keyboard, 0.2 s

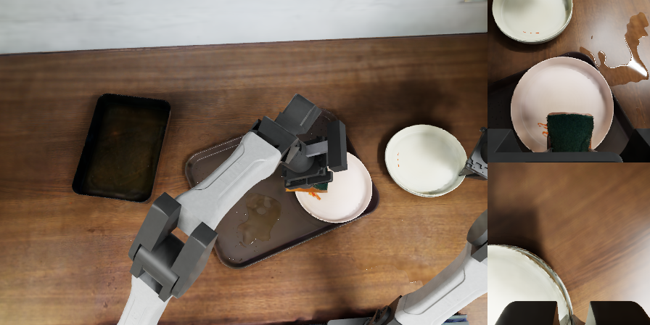R 525 882 317, 6 96 27, 86 9 -50, 4. L 145 835 292, 63 78 -5, -5 -2 -100, 38. Camera 926, 1 93 36, 100 -1 0

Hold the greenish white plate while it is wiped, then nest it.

R> f4 i2 j3 x4 L> x38
